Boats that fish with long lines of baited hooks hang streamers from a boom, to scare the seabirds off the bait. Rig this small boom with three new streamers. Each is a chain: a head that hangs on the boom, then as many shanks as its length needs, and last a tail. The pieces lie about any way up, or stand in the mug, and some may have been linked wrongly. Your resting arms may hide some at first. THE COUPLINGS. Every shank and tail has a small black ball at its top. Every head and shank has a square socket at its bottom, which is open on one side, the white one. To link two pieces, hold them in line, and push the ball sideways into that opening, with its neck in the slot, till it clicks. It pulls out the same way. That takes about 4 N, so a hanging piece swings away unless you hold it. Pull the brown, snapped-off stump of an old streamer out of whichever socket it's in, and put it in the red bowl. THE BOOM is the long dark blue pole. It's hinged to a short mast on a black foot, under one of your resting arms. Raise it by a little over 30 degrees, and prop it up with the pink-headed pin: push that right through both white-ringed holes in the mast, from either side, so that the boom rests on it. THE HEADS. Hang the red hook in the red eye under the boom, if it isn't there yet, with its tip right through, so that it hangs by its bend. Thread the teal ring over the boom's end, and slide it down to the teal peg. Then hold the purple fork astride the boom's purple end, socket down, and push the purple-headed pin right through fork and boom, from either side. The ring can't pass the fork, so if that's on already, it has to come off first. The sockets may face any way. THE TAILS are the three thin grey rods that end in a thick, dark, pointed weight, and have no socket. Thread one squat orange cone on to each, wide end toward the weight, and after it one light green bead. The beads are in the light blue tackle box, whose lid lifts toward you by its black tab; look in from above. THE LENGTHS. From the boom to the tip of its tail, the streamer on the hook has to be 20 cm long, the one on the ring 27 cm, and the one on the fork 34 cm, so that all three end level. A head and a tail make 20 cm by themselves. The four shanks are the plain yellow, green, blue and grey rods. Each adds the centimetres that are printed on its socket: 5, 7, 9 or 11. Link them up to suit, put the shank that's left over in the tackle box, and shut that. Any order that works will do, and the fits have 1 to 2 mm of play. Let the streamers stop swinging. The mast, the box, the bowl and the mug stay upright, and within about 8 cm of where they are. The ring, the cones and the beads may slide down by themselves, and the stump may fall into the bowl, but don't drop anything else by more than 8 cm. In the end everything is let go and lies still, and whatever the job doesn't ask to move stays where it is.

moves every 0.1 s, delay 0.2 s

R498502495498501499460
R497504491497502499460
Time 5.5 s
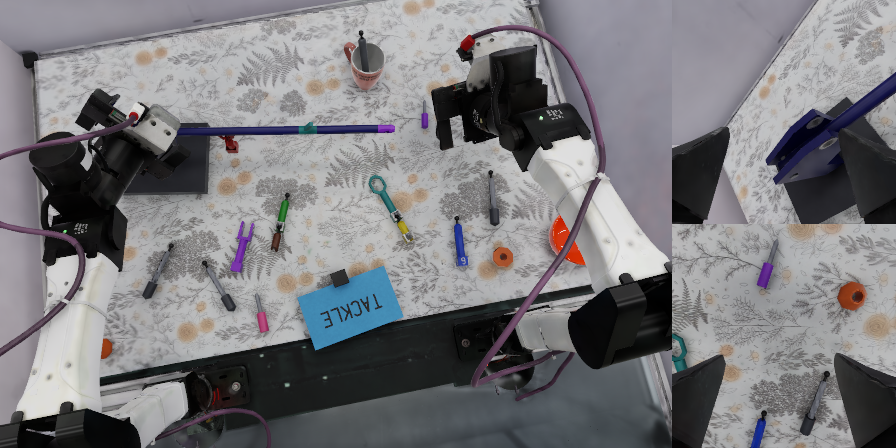C580 R557687334483582555596499529091 L421665328523537590571557459092

R491508478493504498470
R486511467489507497500
R477514451485508495500
R470514441483510494500
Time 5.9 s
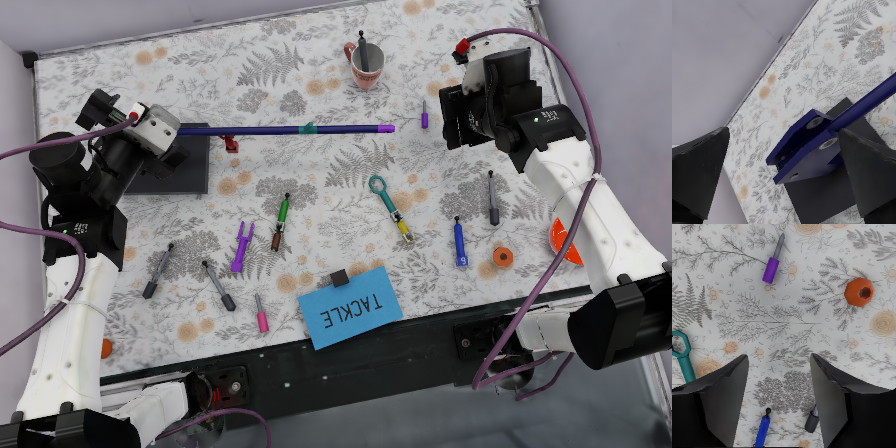C580 R553689330484584552596500529051 L421665328523537590571557459092

R463515432482509494500
R459514428481509494500
R456514425480508493500
R455515425480507493500
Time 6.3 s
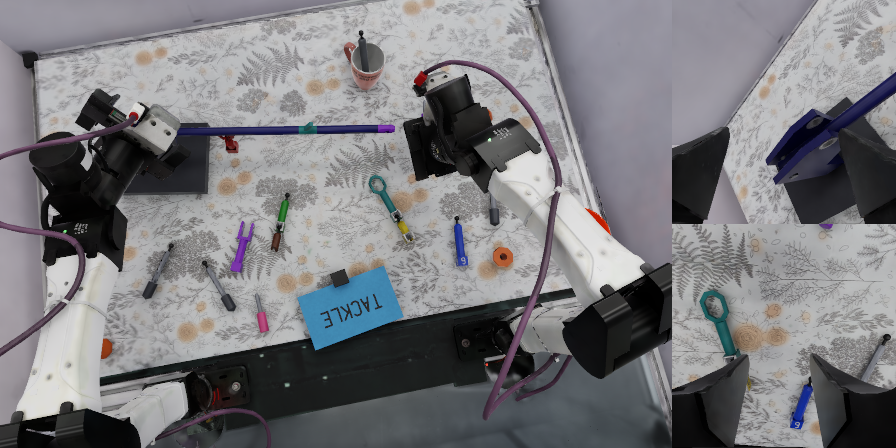C580 R538693312488592537596501529051 L421665328523537590571557459092

R452515427479507492500
R450512430481506492500
R449507436483505493500
R451506438484504494500
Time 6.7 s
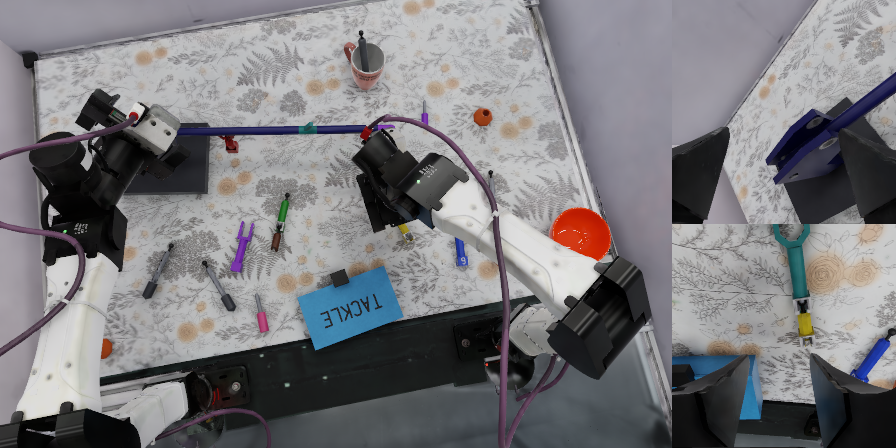C580 R520700288494598517595500531051 L421665328523537590571557459092

R460505449486503494500
R466505458489501495500
R476502471493500496500
R482500481496500497500
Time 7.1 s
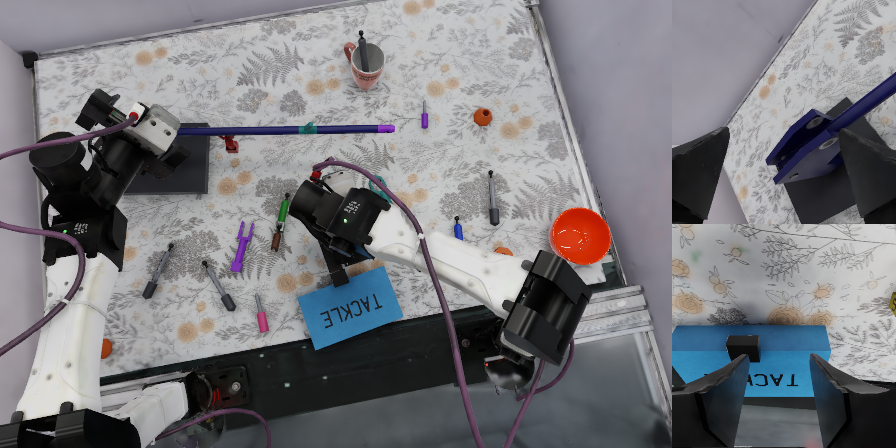C580 R504704271499600504594500534051 L421665328523537590571557459092

R491497490498501498500
R497495496
R501495499499502498500
R501495500
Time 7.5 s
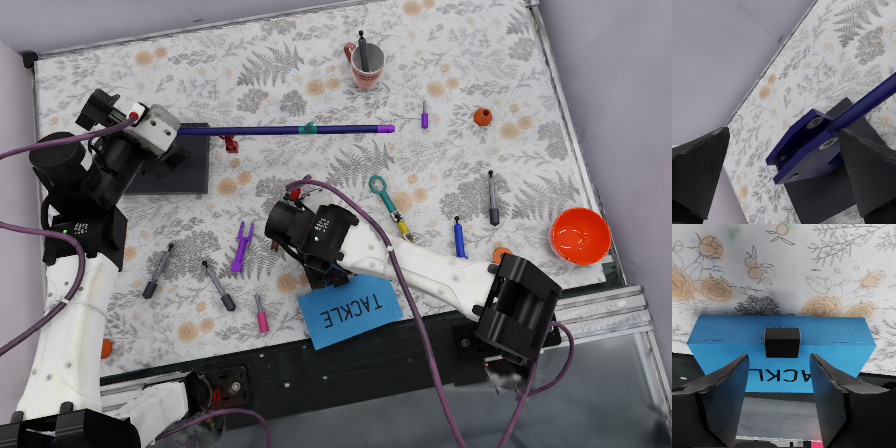C580 R499705266499600501593500536051 L421665328523537590571557459092

R501495500
R501495500
R501496500
R502498499
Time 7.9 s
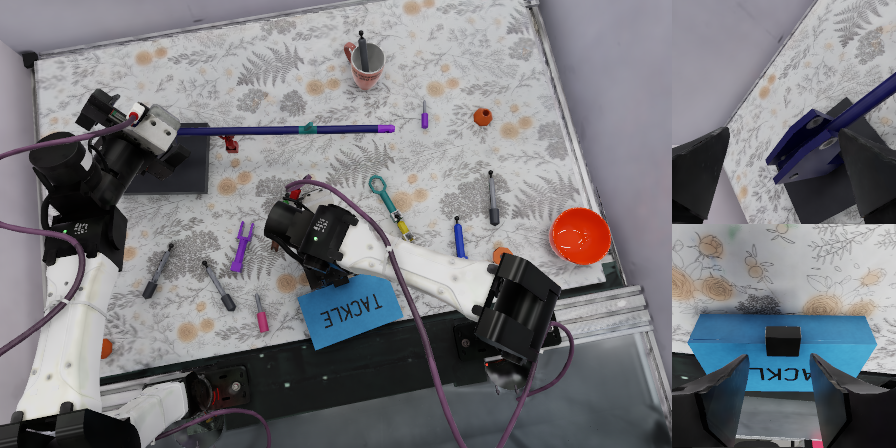C580 R499705266500600501593500535051 L421665328523537590571557459092

R502499500
R502500500
hold
hold
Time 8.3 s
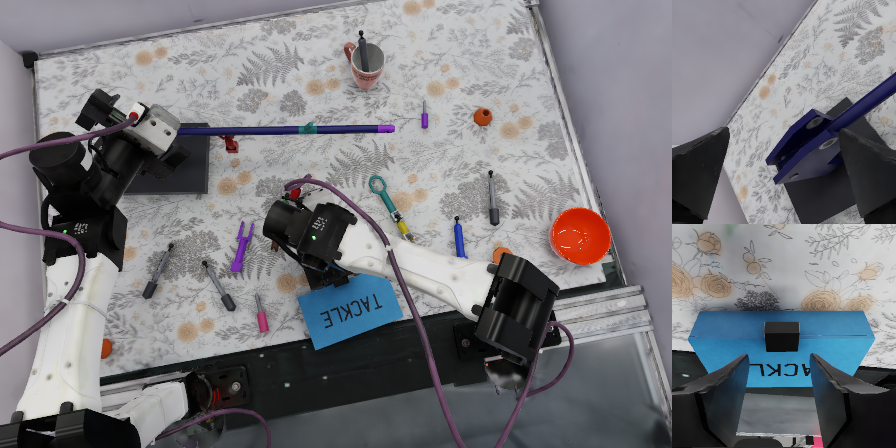C580 R500704266501600500594498535051 L421665328523537590571557459092

hold
R498502502
R497504504500500502500
R495509506501500503500
R493513507501500504500
R495518507501501503500
R500522505
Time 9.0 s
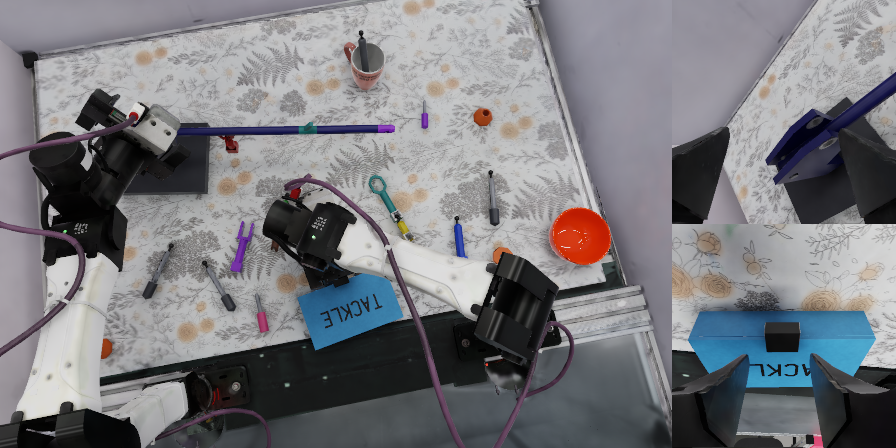C580 R499704267500600501594500534051 L421665328523537590571557459092

R505522502499500499500
R507520500499500498500
R505515500
R505512500
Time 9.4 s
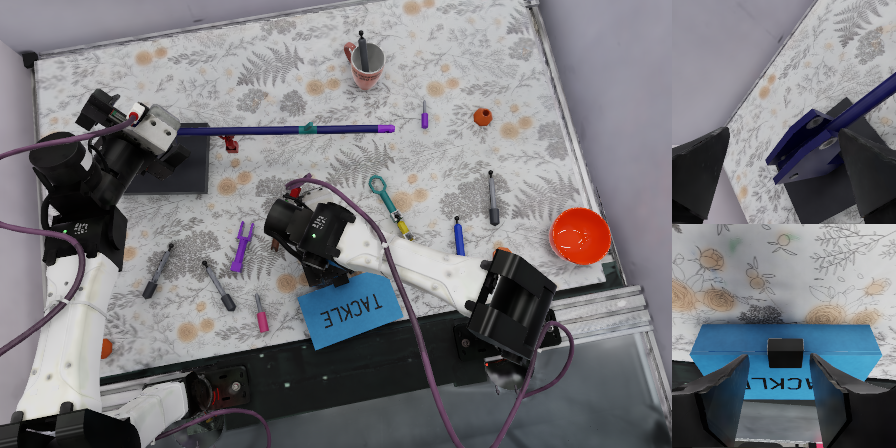C580 R499708267499600501594500534051 L421665328523537590571557459092

R505510501
R504509501
R504509501500500499495
R504508501500500499495
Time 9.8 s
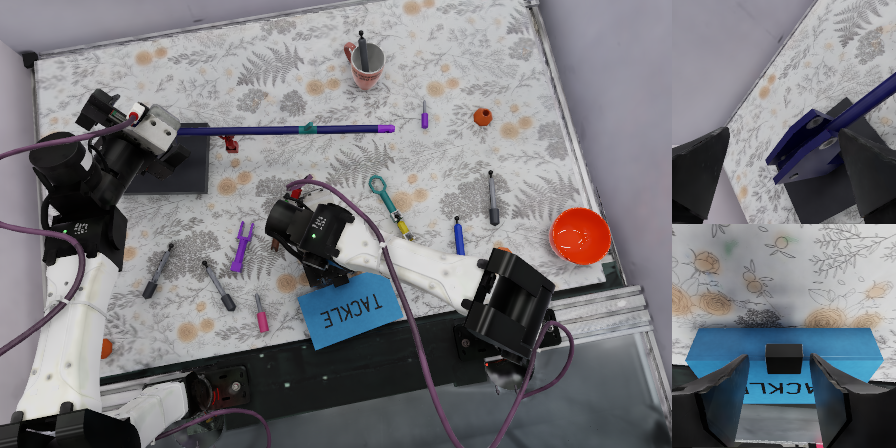C580 R499709267500600501594500534051 L421665328523537590571557459092

R504507501500500499495
R503504501500500499495
R501502501500500500495
R500501500500500500495
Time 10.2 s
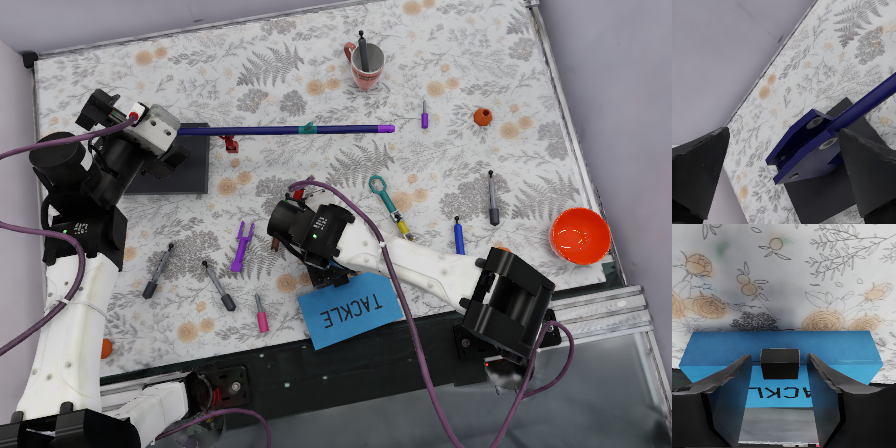C580 R500711267501600500594499533044 L421665328523537590571557459092

R500501500500499500495
R501500500500499499495
R501500500500499499495
R501500500500499499495
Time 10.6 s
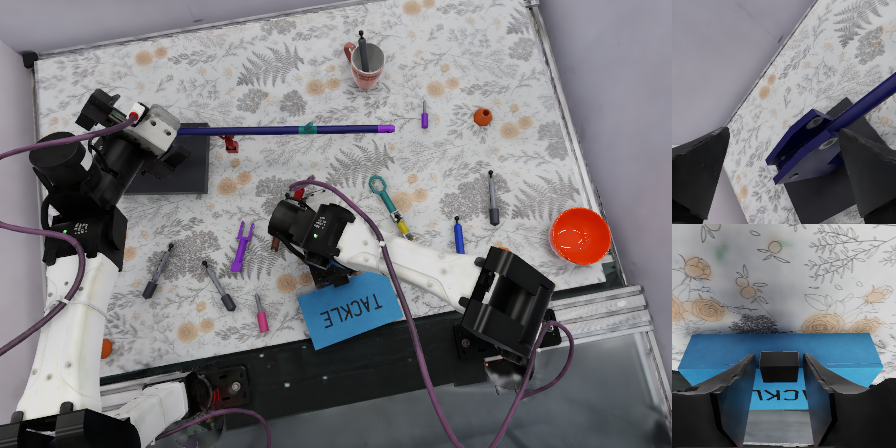C580 R500711267500600500594500533038 L421665328523537590571557459092

R500499500500500500495
R500498500500500500495
R500498500500500500495
R500498500500500500495
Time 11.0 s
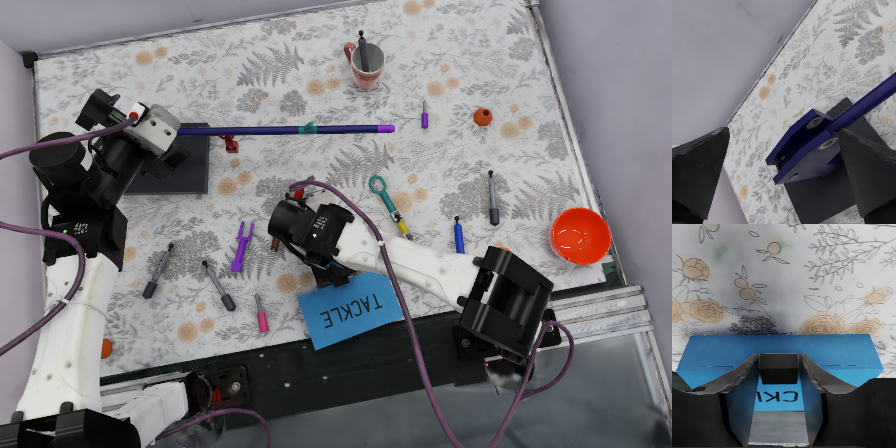C580 R500712267501600500594499534032 L421665328523537590571557459092

R500498500500500500495
R500498500500500500495
R500498500500500500495
R500498500500500500508
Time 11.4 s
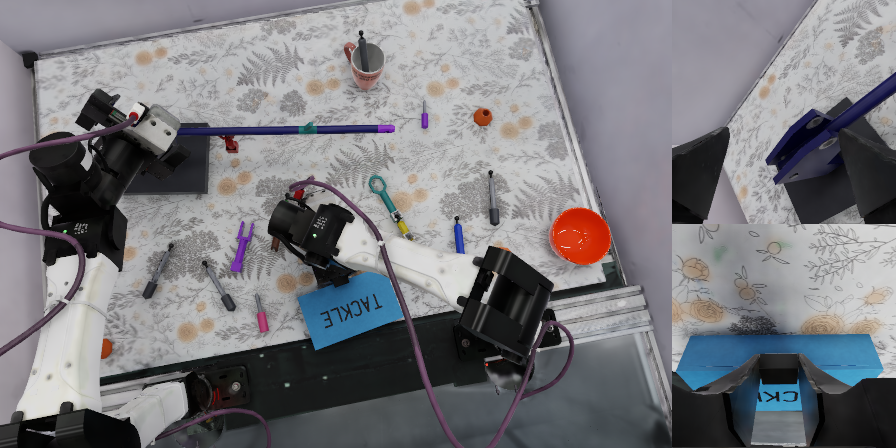C580 R500712267501600500594499534030 L421665328523537590571557459092

hold
hold
hold
hold
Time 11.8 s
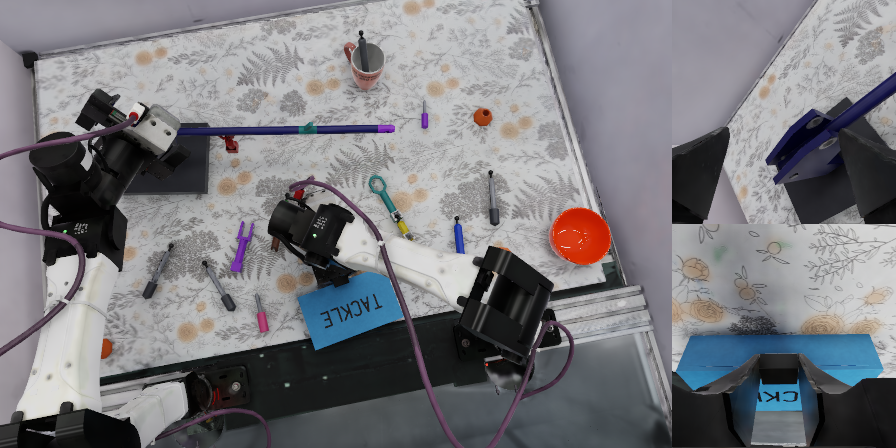C580 R500712267501600500594499534030 L421665328523537590571557459092

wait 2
R501496499502500499500
R503493499503500499500
R505483499507501499500
R508474499510502499500
R510462496514503500500
R512453493516504502500
R513449487517504503500
R515450484517505503500
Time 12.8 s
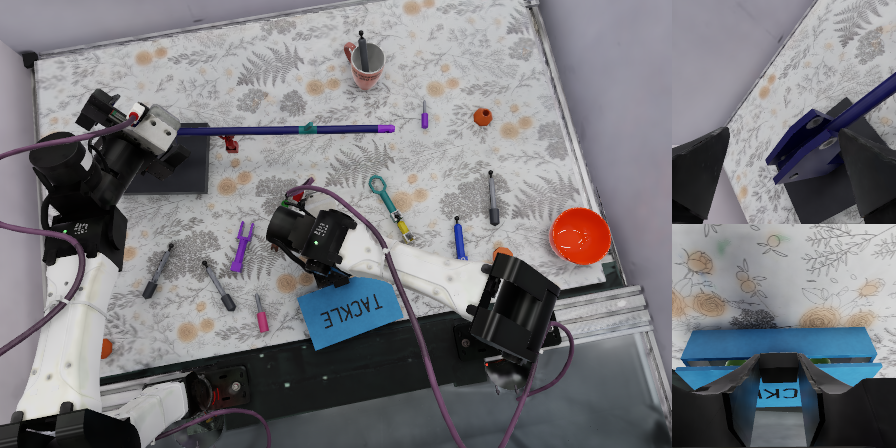C580 R500706266500600509594497533030 L421665328523537590571557459092

R517456480517505504500
R518461477517506504500
R519467474518506505500
R519472472518507506500
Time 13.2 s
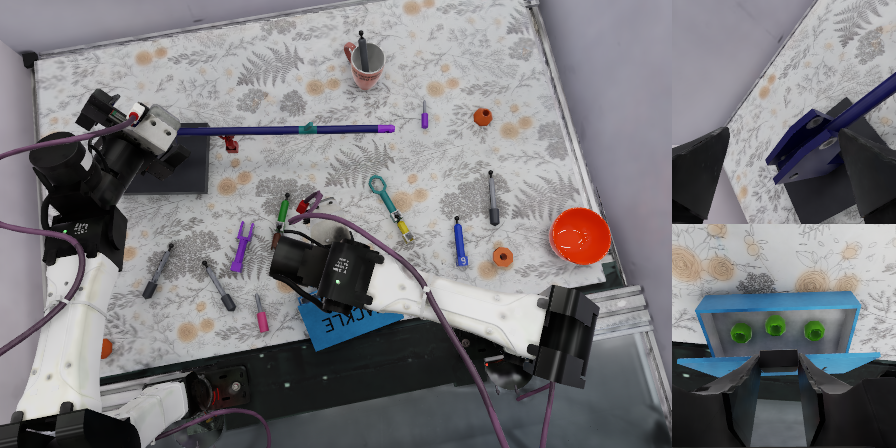C580 R503692260495597523595497532030 L421665328523537590571557459092

R519480471518508507500
R518484470518508507500
R517491469517508508500
R516496469517508509500
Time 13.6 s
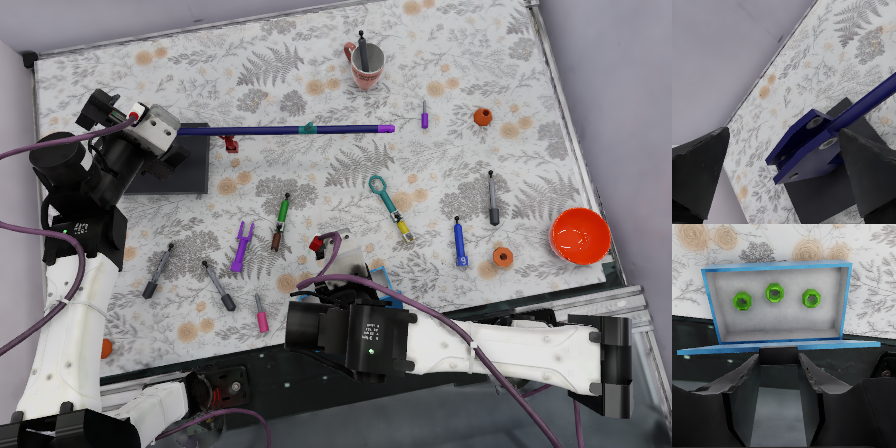C580 R507683248490592538595497531030 L421665328523537590571557459092

R515502470514505509500
R514507470512503507500
R512510474508499505500
R509511477505497502500
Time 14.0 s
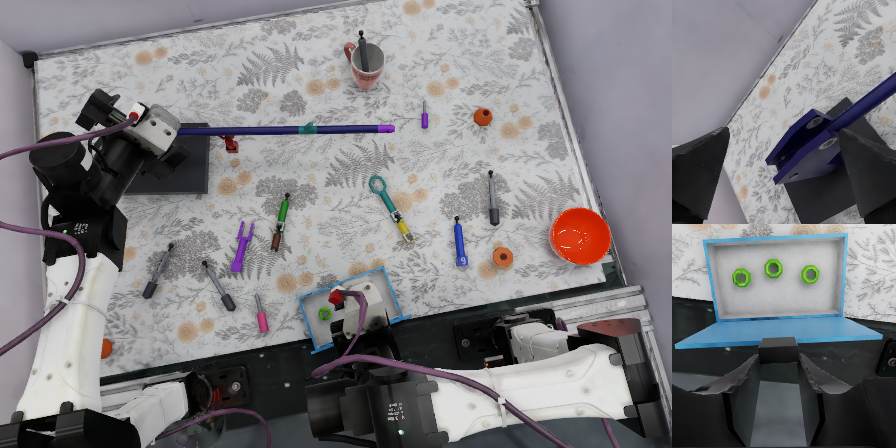C580 R511682236485585551595499531030 L421665328523537590571557459092

R506509487503498502500
R503507495
R501506499
R501505500
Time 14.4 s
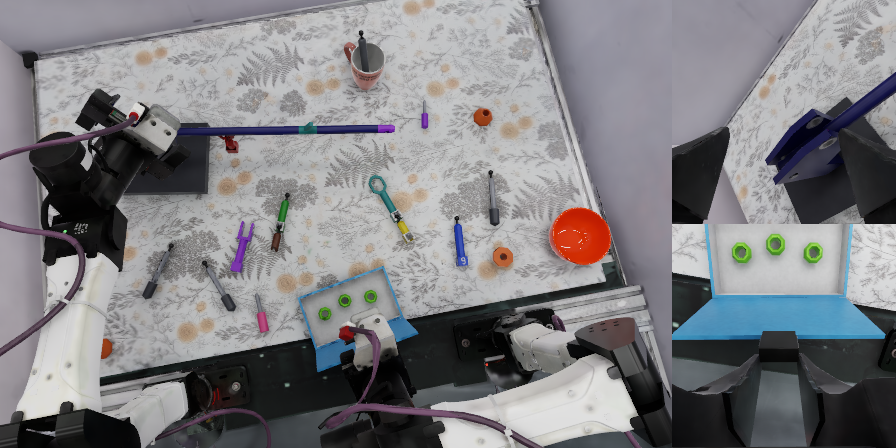C580 R513683230483583553594498534030 L421665328523537590571557459092

R501505500
R501505501
R501505501
R500505501
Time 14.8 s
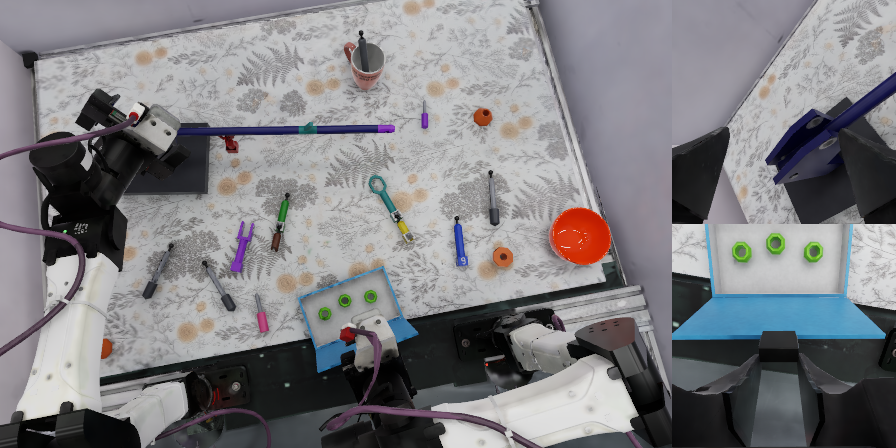C580 R513684230482583553594499534030 L421665328523537590571557459092

R500504502
R500504502
R500504502
R500502501501500499522 L499507494495498499460
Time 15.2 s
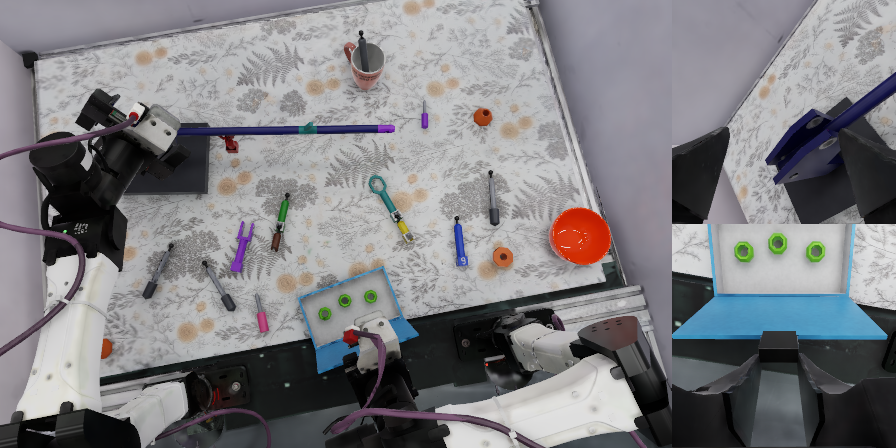C580 R514684230480582553594500534030 L421665328523537590571557459092

R500501500500500499522 L499513488491496499460
R499499499500500500517 L498525470480490498460
R498497499 L492529456473483498487
R500495499 L497533434463476497492
